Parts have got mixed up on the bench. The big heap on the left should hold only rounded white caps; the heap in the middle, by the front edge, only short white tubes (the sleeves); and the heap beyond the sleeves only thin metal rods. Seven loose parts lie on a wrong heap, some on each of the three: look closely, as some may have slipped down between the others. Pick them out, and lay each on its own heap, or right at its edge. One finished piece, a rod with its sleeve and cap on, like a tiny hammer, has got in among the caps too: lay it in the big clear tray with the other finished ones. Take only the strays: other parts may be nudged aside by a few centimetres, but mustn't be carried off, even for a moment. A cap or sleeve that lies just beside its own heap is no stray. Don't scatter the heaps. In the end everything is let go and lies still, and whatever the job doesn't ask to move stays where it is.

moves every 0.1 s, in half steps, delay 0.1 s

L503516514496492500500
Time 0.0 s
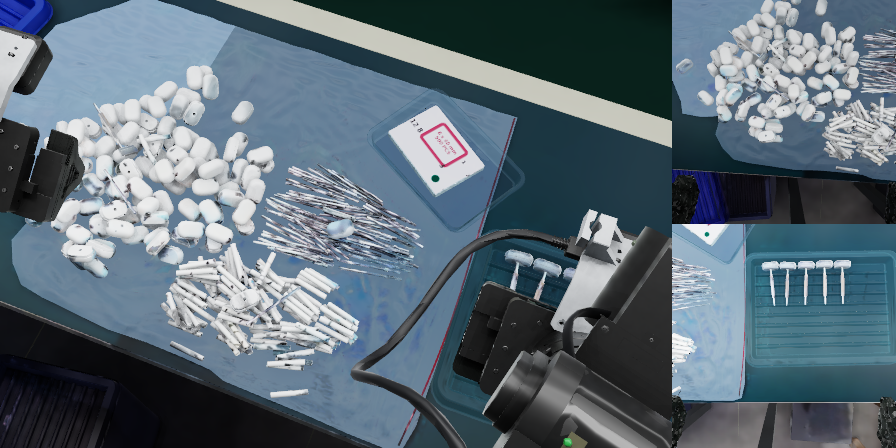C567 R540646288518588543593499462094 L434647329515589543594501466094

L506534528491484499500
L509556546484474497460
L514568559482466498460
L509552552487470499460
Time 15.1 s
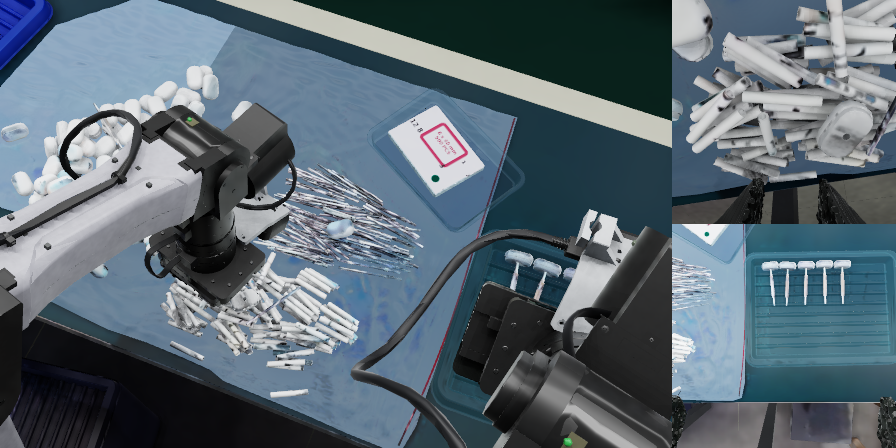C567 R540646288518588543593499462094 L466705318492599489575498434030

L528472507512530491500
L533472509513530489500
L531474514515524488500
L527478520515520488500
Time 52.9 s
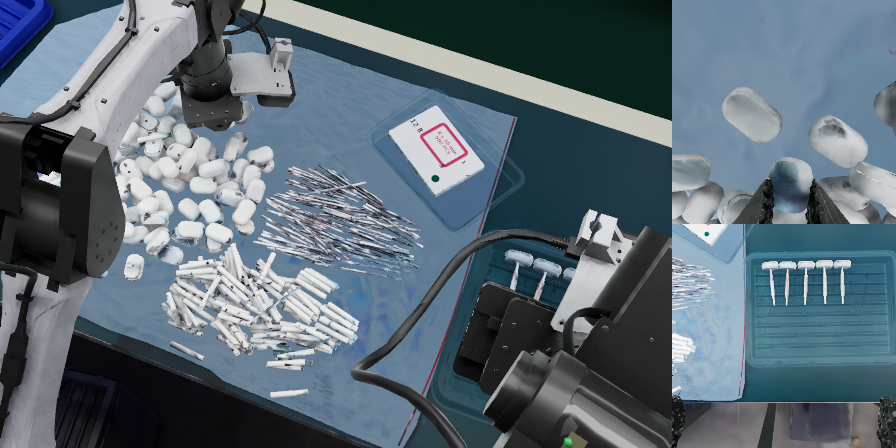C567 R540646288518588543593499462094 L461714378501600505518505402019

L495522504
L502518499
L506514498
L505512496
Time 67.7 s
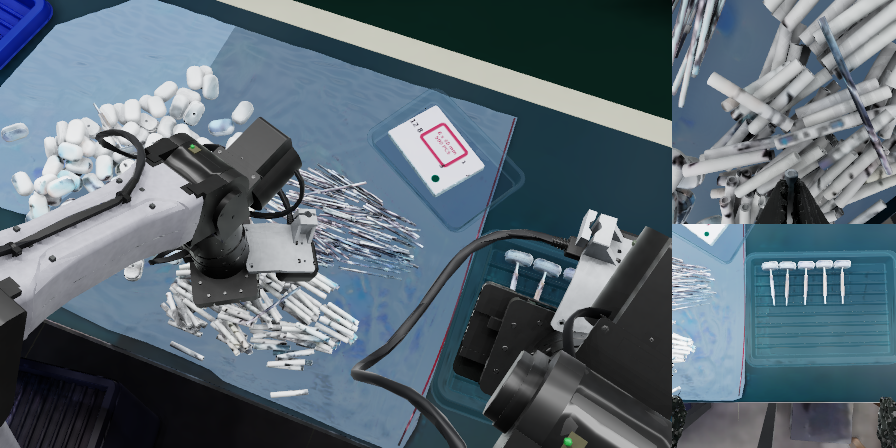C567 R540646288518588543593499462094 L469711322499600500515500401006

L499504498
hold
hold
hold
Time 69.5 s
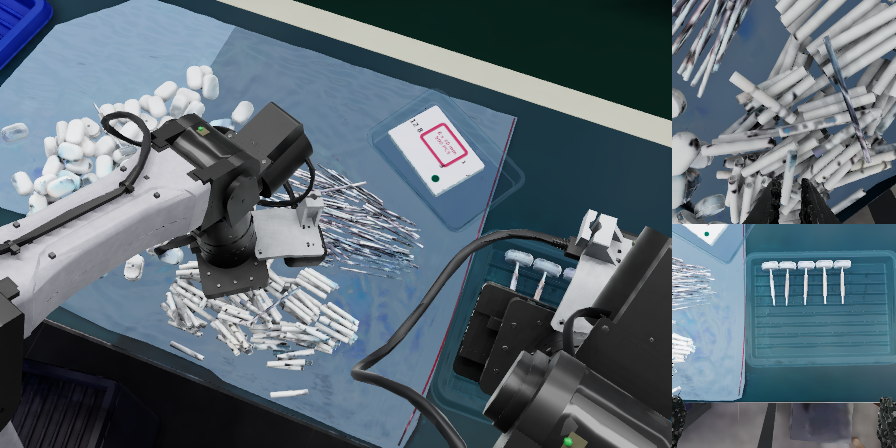C567 R540646288518588543593499462094 L472705322498600499525499403013

L540472481500448500500
L525486486498460501500
L522500490498460501500
L522504492498462501500
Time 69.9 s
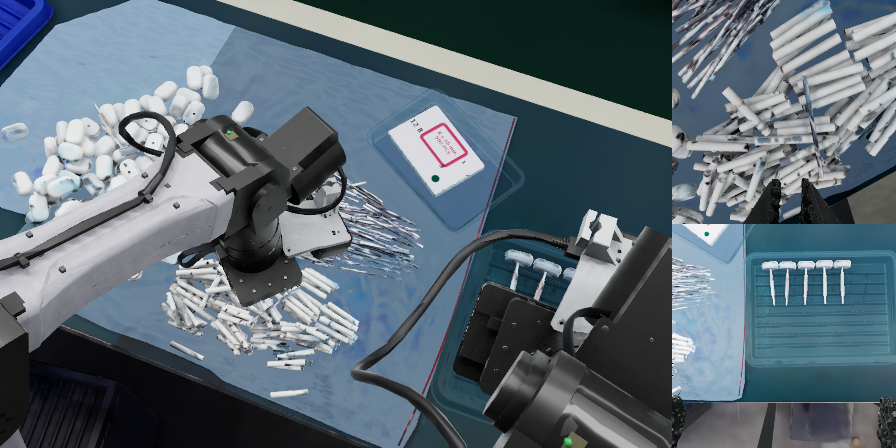C567 R540646288518588543593499462094 L478702320498600499546500411013

L528504494500464500500
L523498498501474497500
L516500503501482497500
L511504507503486497500
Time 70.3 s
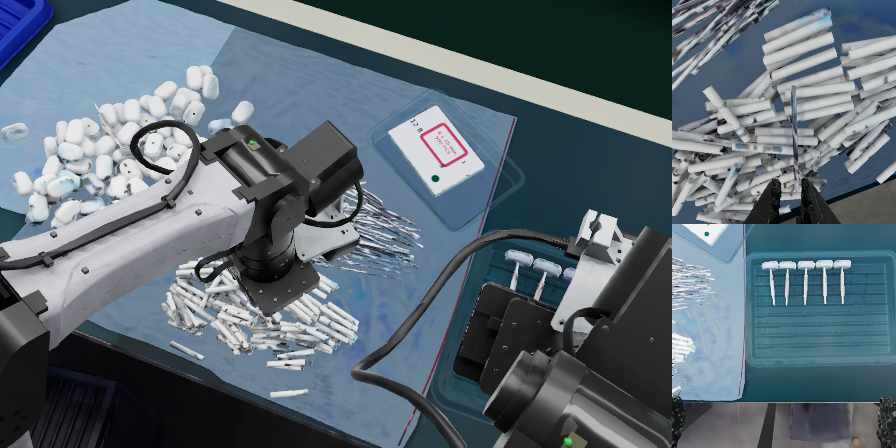C567 R540646288518588543593499462094 L480703318497600498556500417013

L511508507503488497500
L511512507503490497500
L511518507502492495500
L511520507502492495500
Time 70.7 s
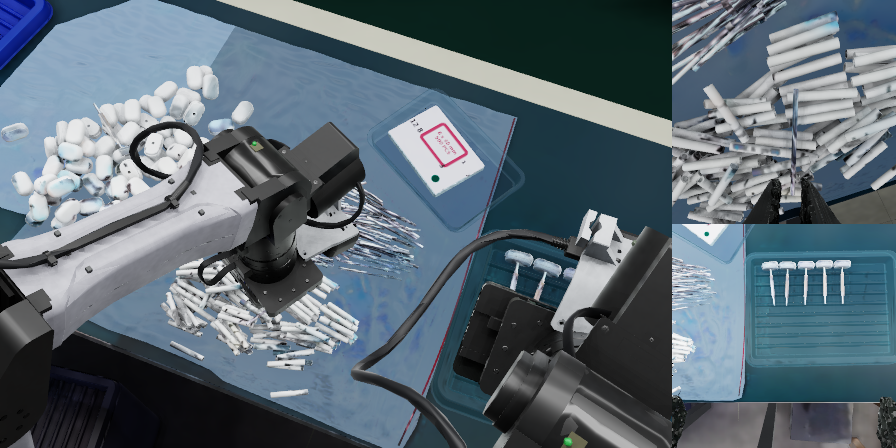C567 R540646288518588543593499462094 L481704318497600498561500421013

L508518505503494497500
L508512504
L506508504
L505506502
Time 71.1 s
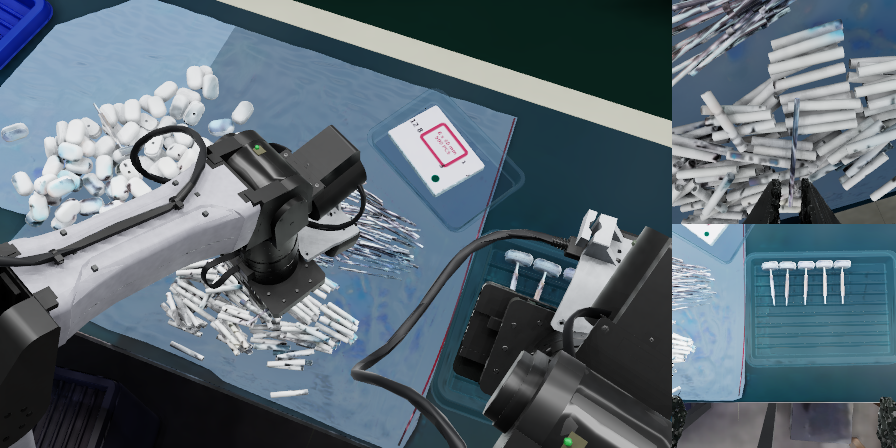C567 R540646288518588543593499462094 L481706318497600498563500423013

L505506502
L505506502
L505504502
L503502503
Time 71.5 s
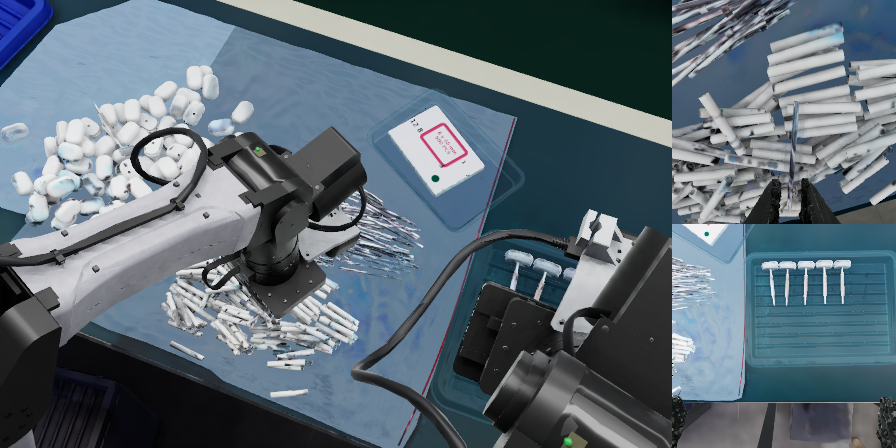C567 R540646288518588543593499462094 L482706318498600499563500423013

hold
hold
hold
hold
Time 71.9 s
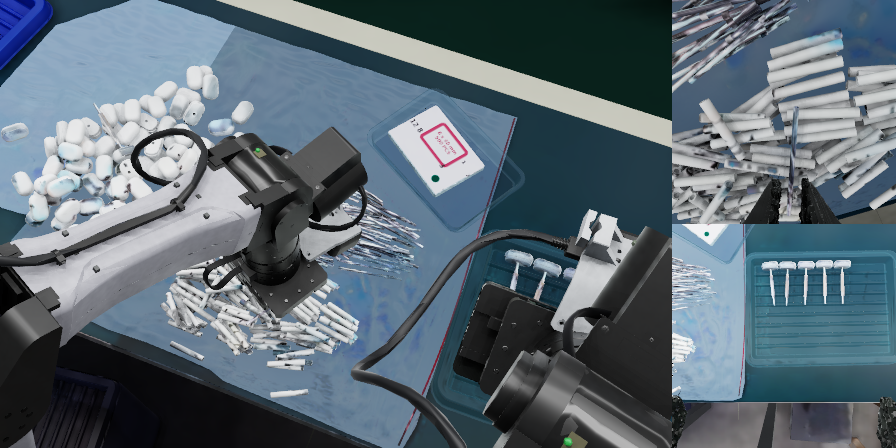C567 R540646288518588543593499462094 L482707319499600499564500423013

L499506498
L499512496
L500516494
L500518496500502500500
L504516499
L505516502
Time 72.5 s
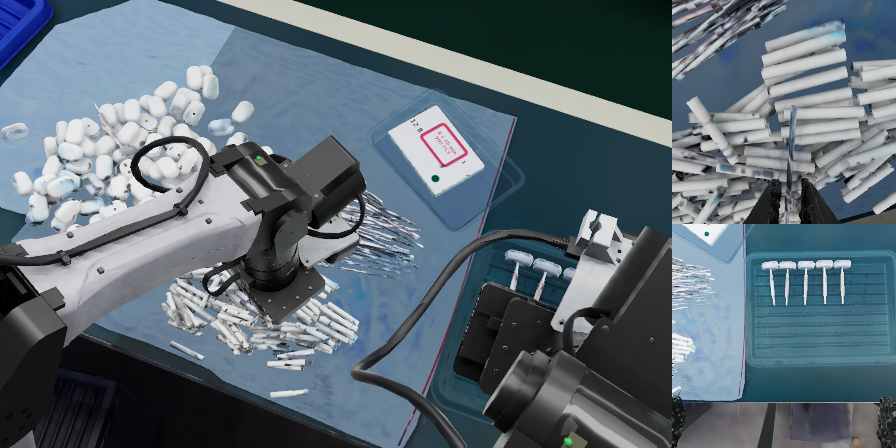C567 R540646288518588543593499462094 L481709318498600499563500423013

L505516502
L503516501
L503516501
L503514501
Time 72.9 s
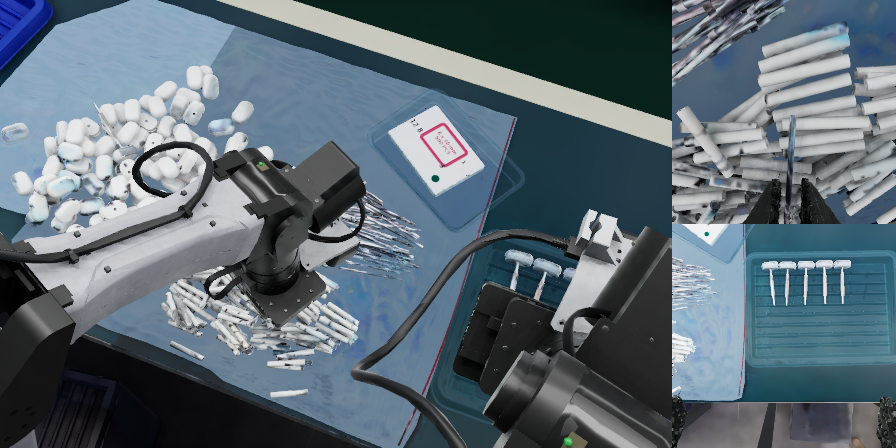C567 R540646288518588543593499462094 L482711318498600499563500423013

L503514501
L503512501
L503508501
L503506501
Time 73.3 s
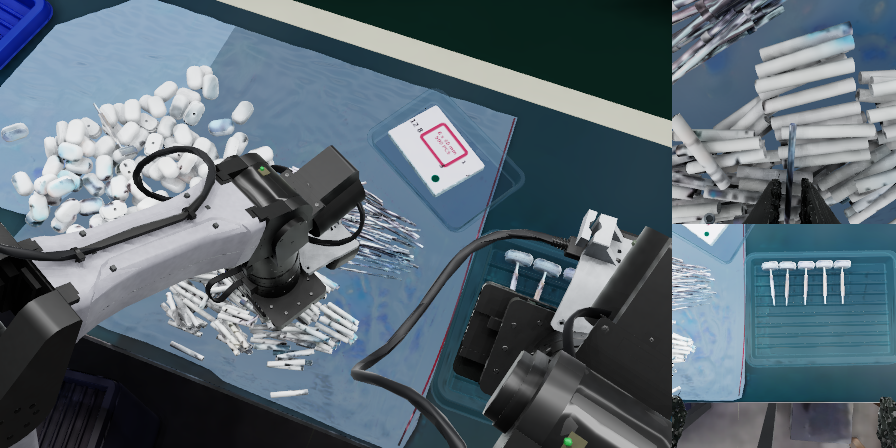C567 R540646288518588543593499462094 L482713318498600499563500423013

hold
hold
L499502498498500501495
L499502498498500501495
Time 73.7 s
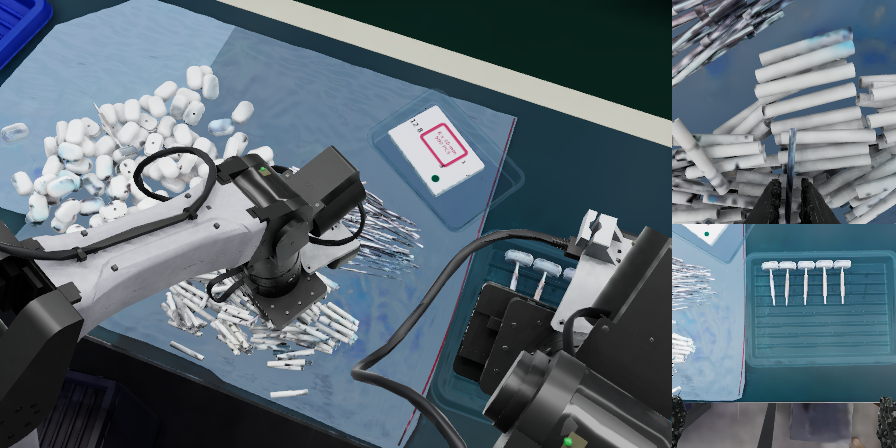C567 R540646288518588543593499462094 L482714318499600499563500423011

L499502498498500501495
L500500500500500500495
hold
hold
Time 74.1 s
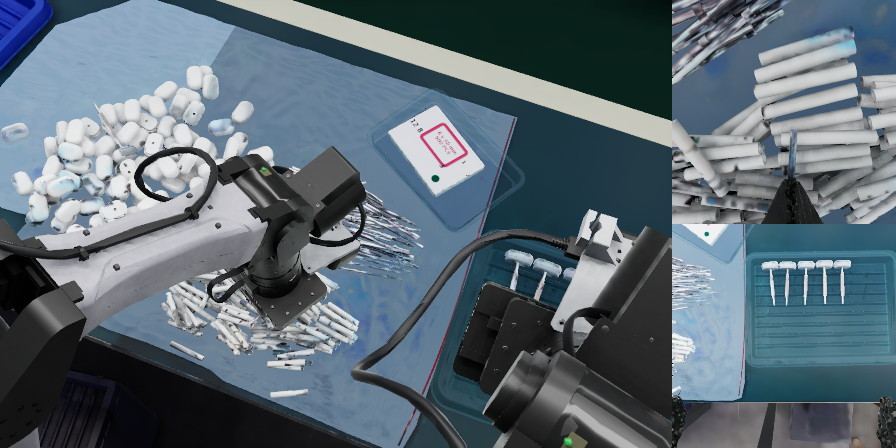C567 R540646288518588543593499462094 L482714318498600499563500423002

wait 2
L500490500500500500507
L500484500
L500472500
L500460500
L500460500
L501464502
L500470500
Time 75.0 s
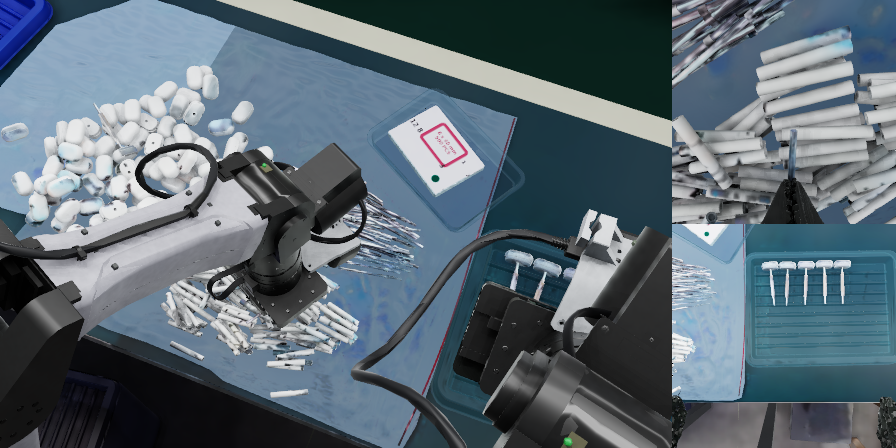C567 R540646288518588543593499462094 L482712318498600498563500423002

L500472500
L501472502
L503472501
L503476501
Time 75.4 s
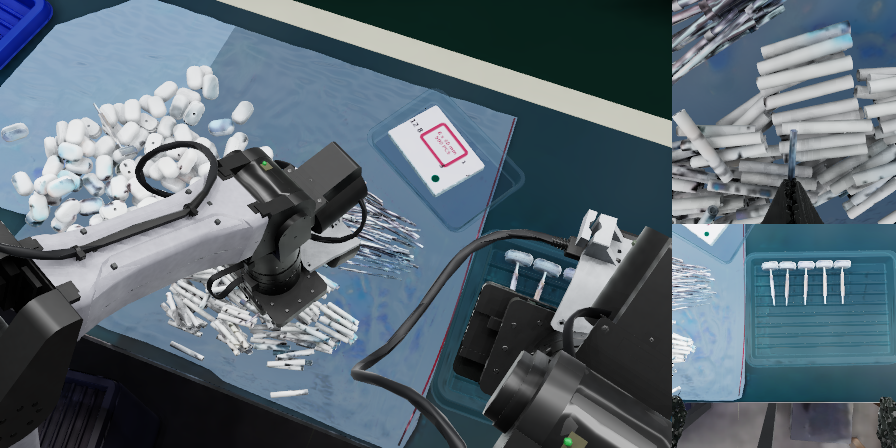C567 R540646288518588543593499462094 L482712318497600498563500423002

L500482500
L500486500
L500488500
L503494501
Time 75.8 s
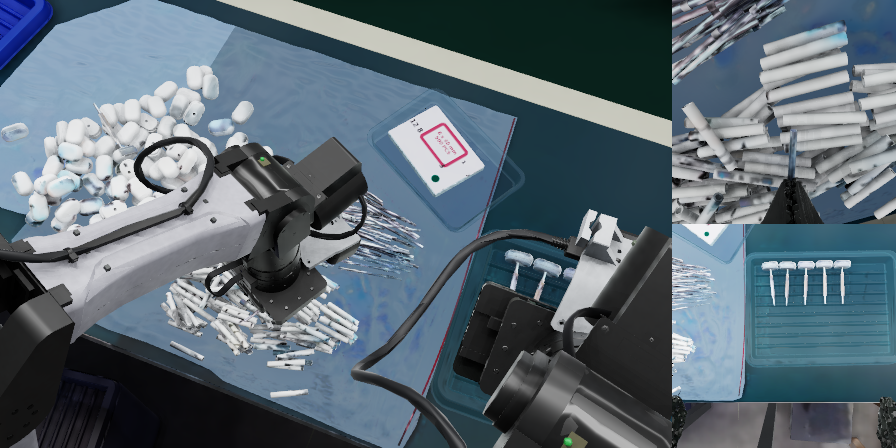C567 R540646288518588543593499462094 L482709318498600498563500423002

hold
hold
hold
L503482501499502498500
L503462503499504498500
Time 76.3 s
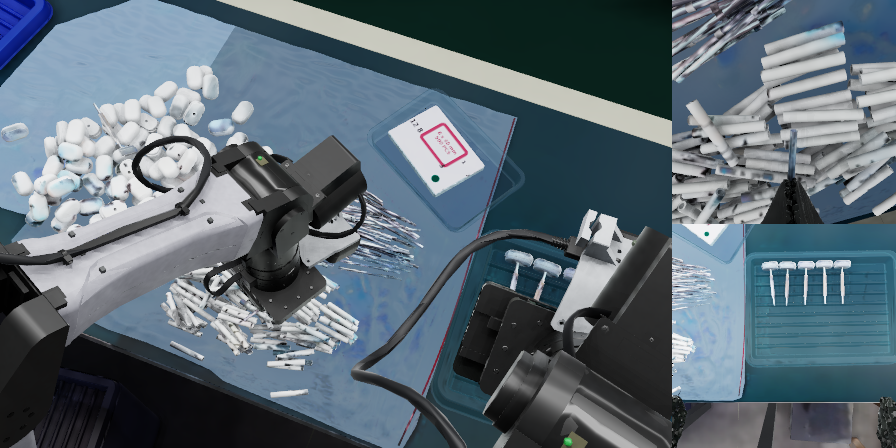C567 R540646288518588543593499462094 L482709318498600499563500423002

L507456514499520498500
L508460521498534501500
L508476527497546503500
L505494530494552507500
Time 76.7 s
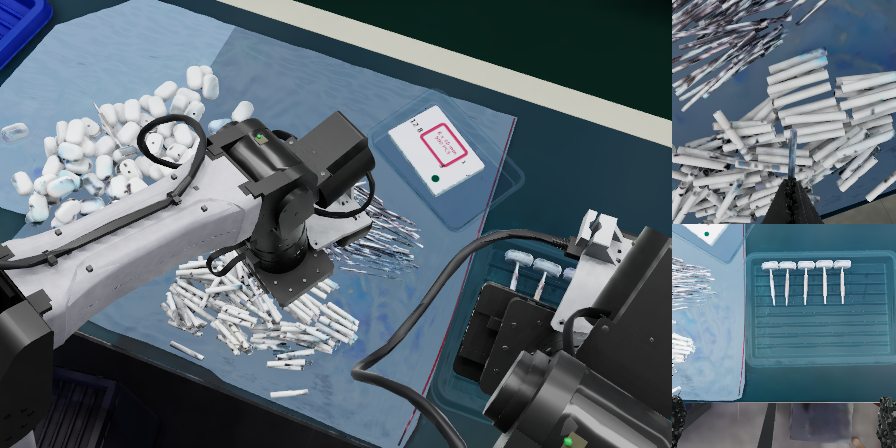C567 R540646288518588543593499462094 L485700321502600502557501418002

L504516533491556510500
L500530539490556512500
L498532541491556510500
L502532544493558509500
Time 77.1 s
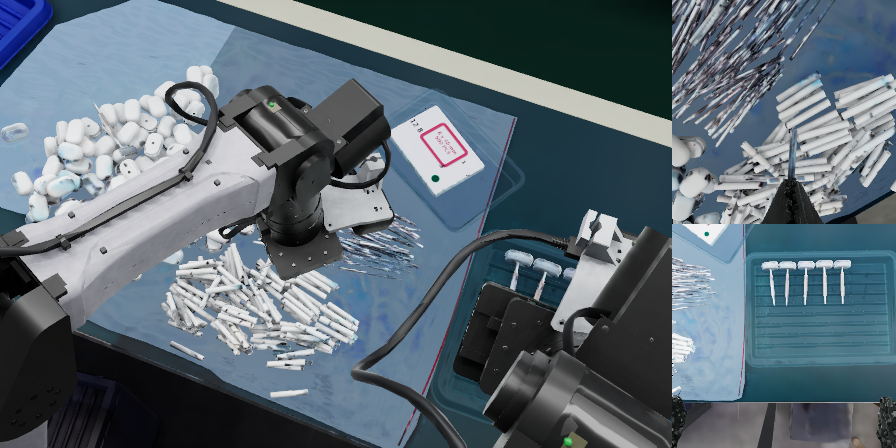C567 R540646288518588543593499462094 L489697327502600503534502406002

L503534544492558507500
L506540545492558507500
L503548542491558510500
L501554538491558510500
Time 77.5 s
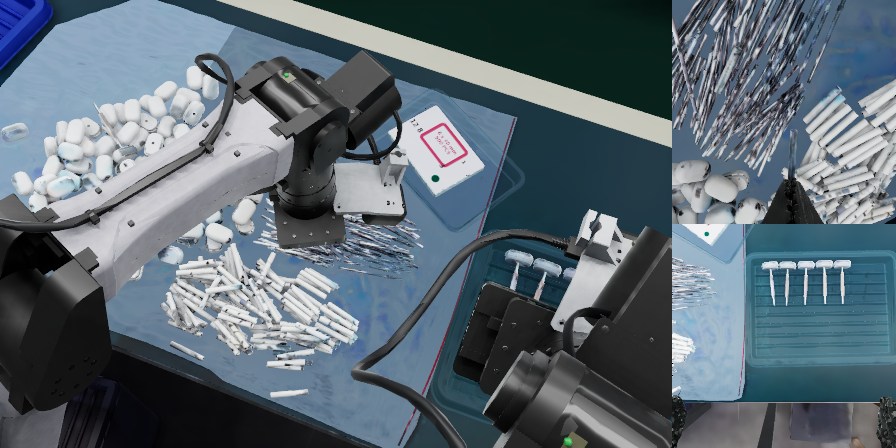C567 R540646288518588543593499462094 L492697334502600503508503400002

L497564531491558510500
L495570526490556508500
L491576521492548507500
L494574517493538505500
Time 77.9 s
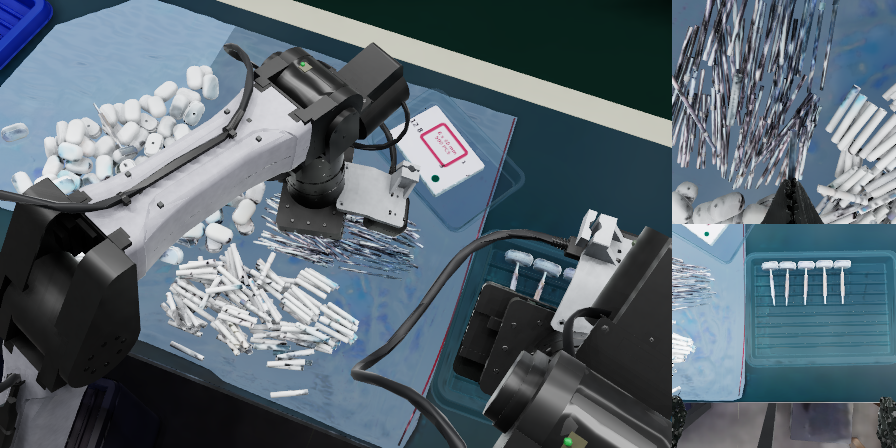C567 R540646288518588543593499462094 L493702337500600501482501402002

L496572517496530501500
L494568513494520502500
L491570510493512505500
L491568510495508504500
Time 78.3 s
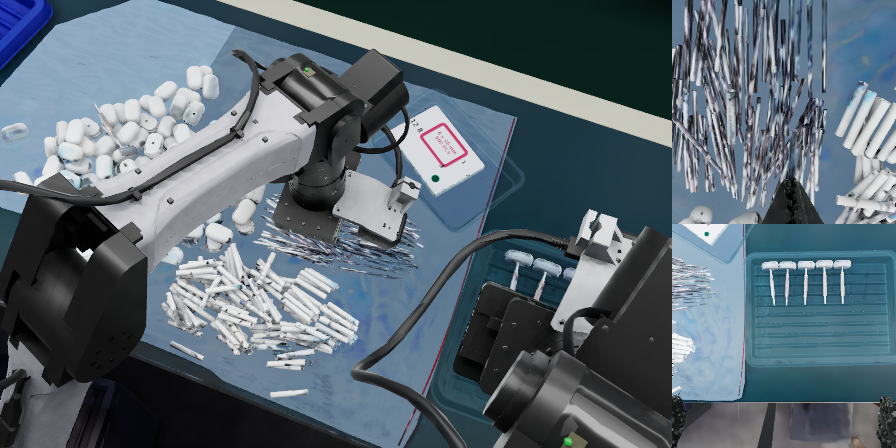C567 R540646288518588543593499462094 L494706338500600501468501405002

L490570508495504504500
L488572507493502505500
L488568509493502505500
L488568509493502505500
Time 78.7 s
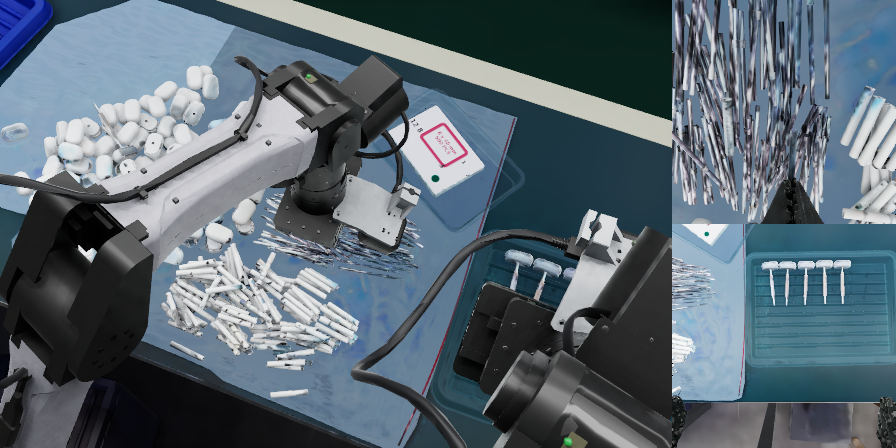C567 R540646288518588543593499462094 L494708338500600501467502406002

L488566507493502505500
L485560506493502505500
L485556506493502505500
L485554506493500505500
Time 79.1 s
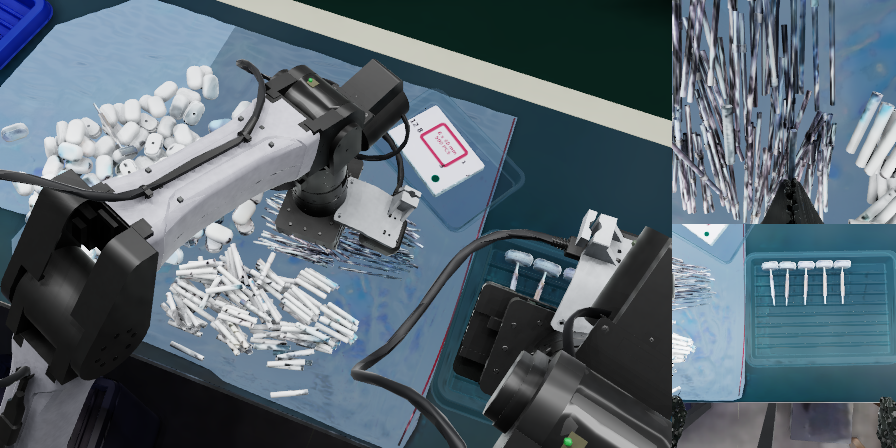C567 R540646288518588543593499462094 L494710339501600502466502406002

L485552506493500505500
L484552504493500505500
L486546503493500505500
L494528500
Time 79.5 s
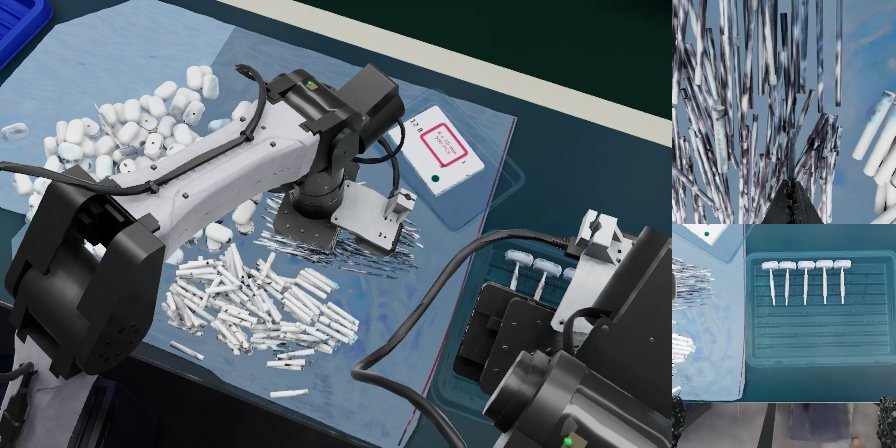C567 R540646288518588543593499462094 L492714339499600500467499406002

L503508501
L504502500
L504502500
hold
